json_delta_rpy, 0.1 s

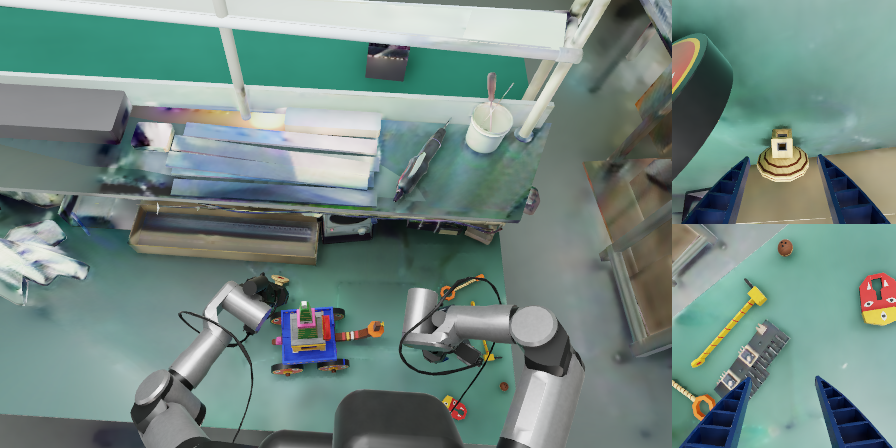R 338 -257 123, 0 -47 -88, -83 50 -26, 54. L 495 233 53, 46 -12 -88, 25 97 0, 57. Camera 57 56 1356, 45 1 -89, 6 -100 2

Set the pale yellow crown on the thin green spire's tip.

{"right": {"position": {"x": -2.2, "y": -16.2, "z": -13.5}, "rotation": {"roll": -2.9, "pitch": 3.1, "yaw": 6.6}, "grip": 0.54}, "left": {"position": {"x": 0.0, "y": -0.5, "z": -0.2}}}
